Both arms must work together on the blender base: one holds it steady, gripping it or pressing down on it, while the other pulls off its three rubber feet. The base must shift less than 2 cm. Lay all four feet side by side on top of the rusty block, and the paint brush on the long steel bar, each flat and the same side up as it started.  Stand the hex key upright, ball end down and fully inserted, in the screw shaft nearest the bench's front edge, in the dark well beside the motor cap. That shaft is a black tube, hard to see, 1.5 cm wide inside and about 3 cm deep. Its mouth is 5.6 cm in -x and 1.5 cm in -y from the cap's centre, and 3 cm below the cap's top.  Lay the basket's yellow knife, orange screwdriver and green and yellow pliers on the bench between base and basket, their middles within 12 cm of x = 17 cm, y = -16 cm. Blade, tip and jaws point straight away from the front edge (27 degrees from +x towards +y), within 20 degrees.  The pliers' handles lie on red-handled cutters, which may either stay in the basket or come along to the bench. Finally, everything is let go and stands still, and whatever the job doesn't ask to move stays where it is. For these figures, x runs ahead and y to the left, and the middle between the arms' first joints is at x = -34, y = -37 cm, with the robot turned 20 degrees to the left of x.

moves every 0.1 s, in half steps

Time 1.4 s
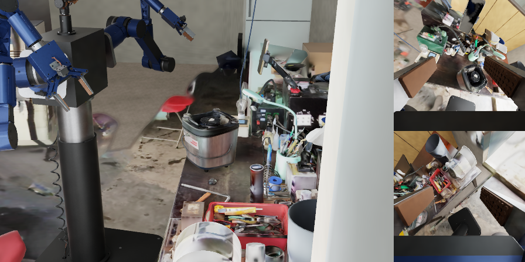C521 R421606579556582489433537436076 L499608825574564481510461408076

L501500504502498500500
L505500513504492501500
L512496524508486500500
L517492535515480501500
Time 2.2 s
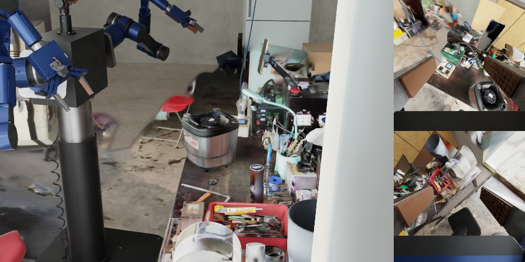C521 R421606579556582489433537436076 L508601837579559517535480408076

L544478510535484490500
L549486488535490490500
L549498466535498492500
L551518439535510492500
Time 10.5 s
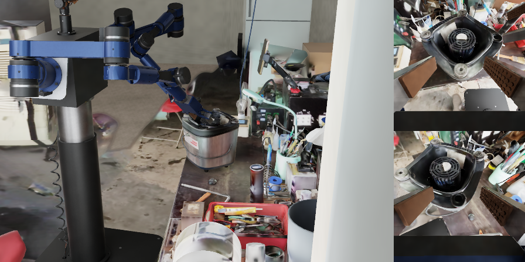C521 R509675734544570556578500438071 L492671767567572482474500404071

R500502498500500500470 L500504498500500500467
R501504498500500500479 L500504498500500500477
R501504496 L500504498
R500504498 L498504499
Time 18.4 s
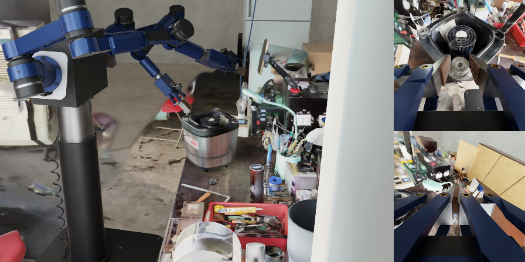C521 R543610687577544546560475424000 L492674766567572482474500403032

hold
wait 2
L506500490
L519498467504504499490
L534492436506508499490
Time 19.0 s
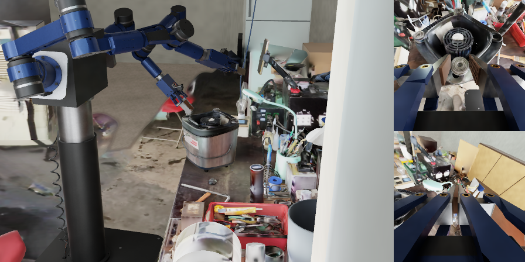C521 R543610687577544546560475424000 L495674761567572482472502404032

L542484408508508498490
L537472386510508498490
L523464373510510498490
L511456374509512496490
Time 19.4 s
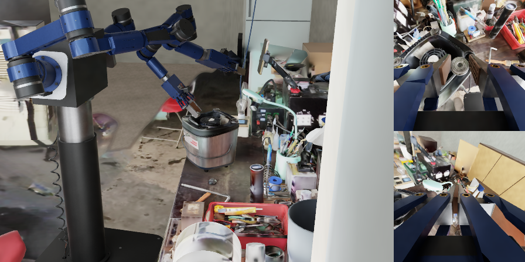C521 R543610687577544546560475424000 L502668737567573483466510406032

L496458388507510496490
L489466412506508499490
L489478445504506499490
L495490479
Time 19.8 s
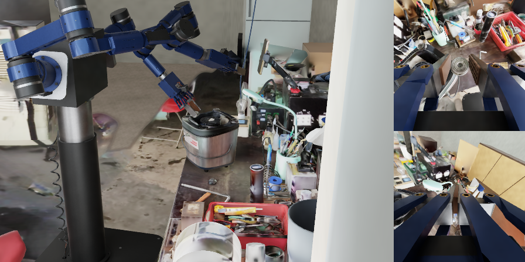C521 R543610687577544546560475424000 L501662722567572483461514409032

L499498496
hold
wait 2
L501504494
L502510475500502502490
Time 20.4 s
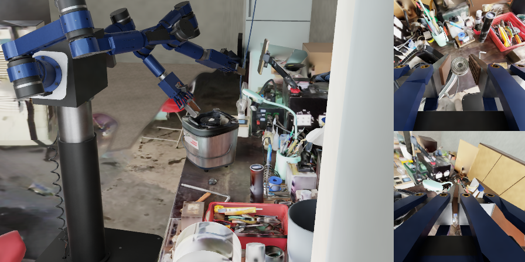C521 R543610687577544546560475424000 L501662720567572483461514409032

L503520452499506504490
L506530431497510507490
L506540412496512507490
L507548398496512507490
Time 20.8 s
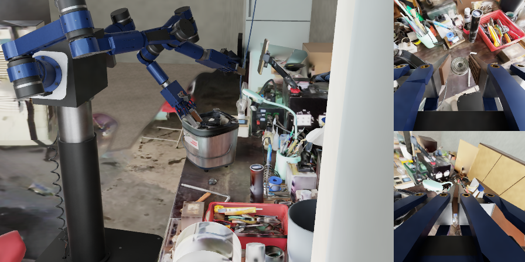C521 R543610687577544546560475424000 L503669703562575476453510412032

L506554388496514507490
L506558379494516508490
L504564378493518506490
L502566380493518504490
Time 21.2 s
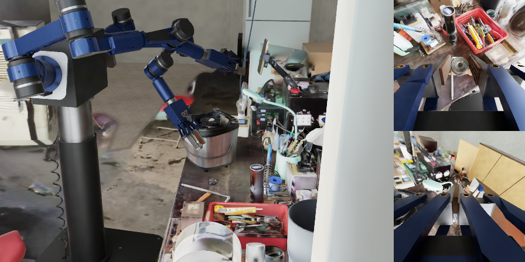C521 R543610687577544546560475424000 L504681677554576464442503419032

L499568383493518504490
L496566390494518501490
L495564400494518499490
L491562410493518497490
